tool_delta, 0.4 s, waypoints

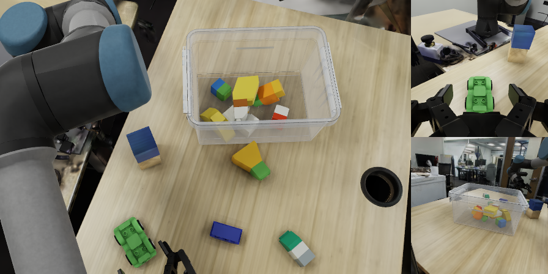R -117 706 49, -51 47 72, 82 0 58, 80. Camera 800, 0 92 39, 100 0 0

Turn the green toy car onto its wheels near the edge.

done
